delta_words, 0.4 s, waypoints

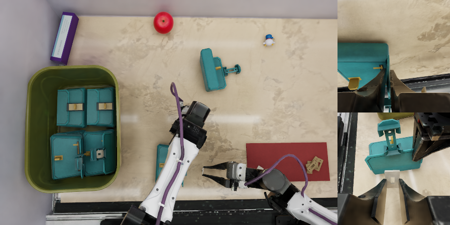R 153 768 -102, -97 21 12, 14 10 98, 22. L 84 806 -38, 8 99 -9, 99 -9 -5, 3. Camera 870, 4 99 12, 100 -4 0

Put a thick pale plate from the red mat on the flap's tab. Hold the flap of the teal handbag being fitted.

R left 29 up 25 away 7 tipaway 6 ccw 3 tipleft 5 close 22 L right 0 close 3
